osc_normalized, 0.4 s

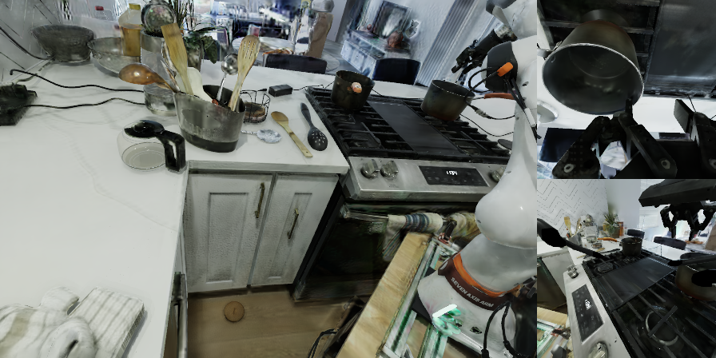R 316 -742 249, 37 -29 -88, 60 80 -1, 50. Camera 214 620 451, 43 -65 -63, -74 -65 16

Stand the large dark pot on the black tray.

[0.001, -0.001, -0.001, 0.000, 0.000, 0.000, -0.19]
